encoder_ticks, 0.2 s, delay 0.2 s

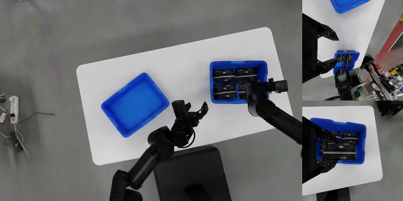R joints -49 -40 62 -89 -138 -51 -89, 486 -308 128, 1 -19 -98, -99 11 -3, 65. L joints -35 35 -51 -105 107 30 40, 468 -30 181, 46 -57 -68, -16 -81 57, 76. Camera 459 209 1233, 7 -1 -100, -21 -98 0
1486,1588,2754,1039,476,1473,1032,65,1652,2444,1470,849,3262,2393,2507,76

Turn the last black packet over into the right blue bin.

1407,1614,2844,1123,427,1452,1027,48,1641,2432,1460,846,3248,2395,2540,70
